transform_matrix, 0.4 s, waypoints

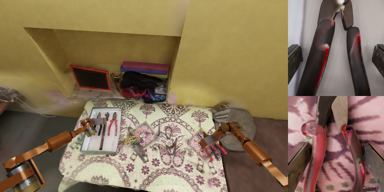R 591 -442 14, 0 0 -100, 42 -91 0, 45. L 754 362 28, 46 7 -89, 15 -99 0, 57. Base. Camera 255 1 995, 62 0 -78, 1 -100 0
right matrix: 0.906 0.423 0.001 0.591 0.423 -0.906 0.001 -0.442 0.001 -0.001 -1.000 0.014; gripper: 0.045
left matrix: 0.878 0.146 0.456 0.754 0.128 -0.989 0.071 0.362 0.462 -0.004 -0.887 0.028; gripper: 0.057
base: 0.000 0.000 0.000

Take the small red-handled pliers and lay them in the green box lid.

right matrix: 0.903 0.430 -0.002 0.589 0.430 -0.903 0.004 -0.437 0.000 -0.004 -1.000 0.037; gripper: 0.000
left matrix: 0.878 0.142 0.458 0.755 0.125 -0.990 0.068 0.357 0.463 -0.002 -0.887 0.063; gripper: 0.056
